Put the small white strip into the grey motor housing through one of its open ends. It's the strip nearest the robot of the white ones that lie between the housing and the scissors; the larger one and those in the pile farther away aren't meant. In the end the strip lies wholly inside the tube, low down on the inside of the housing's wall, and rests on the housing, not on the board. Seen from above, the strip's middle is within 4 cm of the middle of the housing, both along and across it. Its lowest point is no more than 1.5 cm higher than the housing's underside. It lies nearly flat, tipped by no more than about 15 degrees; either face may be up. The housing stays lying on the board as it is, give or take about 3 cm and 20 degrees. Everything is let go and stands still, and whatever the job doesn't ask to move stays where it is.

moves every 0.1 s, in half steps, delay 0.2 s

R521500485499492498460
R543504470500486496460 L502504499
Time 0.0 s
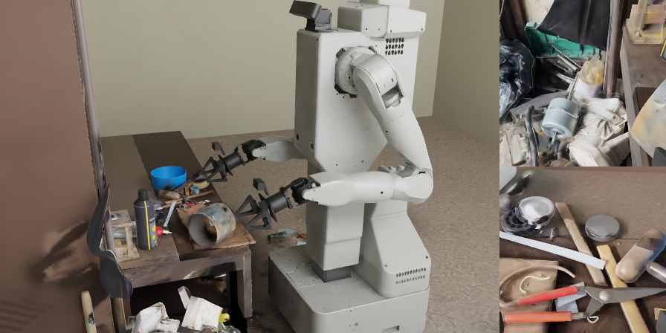C521 R453695746414540467465502594089e604679798 L492688634412535468466499594090e640680694

R559508463500480496471 L502504499
R568512458499478494492
R560512464500480493500
R559512463501480495500
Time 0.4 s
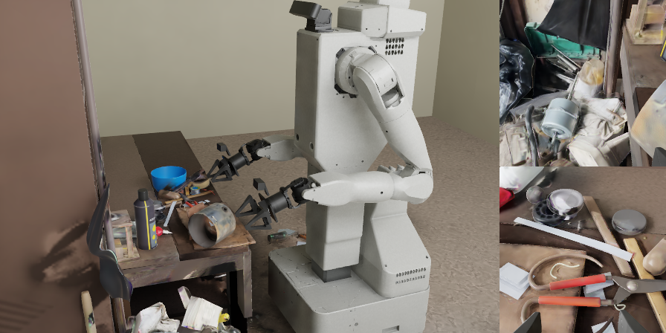C521 R462695740420541456454504589045e607677802 L492688634412535468466499594090e640680694

R558512461500480496500
R556512465500482496500
R535512481500490496500
R529510483501492497500
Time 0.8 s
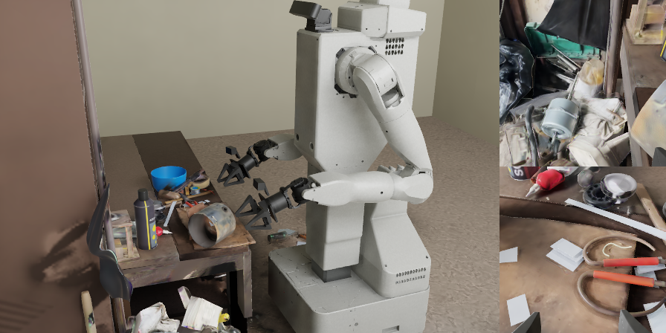C521 R473697732428543446442506582046e610673809 L492688634412535468466499594090e640680694

R528508481501490497500
R529508478501490497500
R526510485501492497500
R521508488501494497500
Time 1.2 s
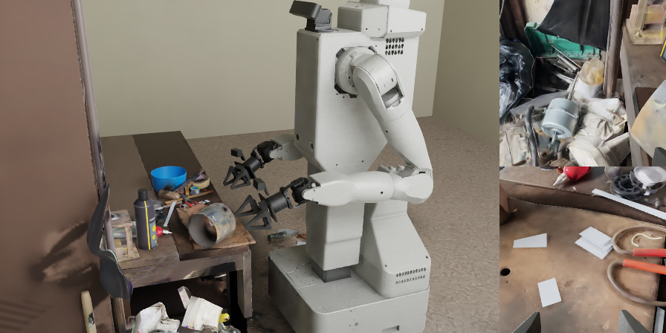C521 R479698729432544441437507577046e611671812 L492688634412535468466499594090e640680694

R516506488
R514506489499496498500
R516506488499494498500e496496516
R516508491e495496519
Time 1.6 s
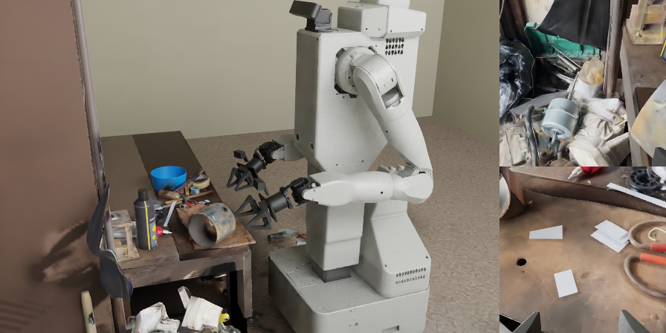C521 R481699727434544439435508575046e612670814 L492688634412535468466499594090e640680694

R514508492502496499500
R509506495
R505504497
R503504498
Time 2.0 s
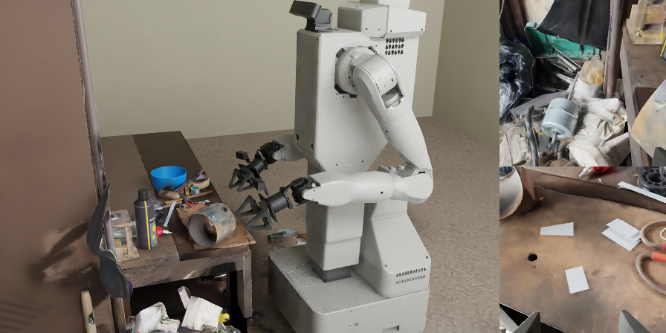C521 R483699726436545437432507573046e611670816 L492688634412535468466499594090e640680694

R503504498
R502502496
hold
hold
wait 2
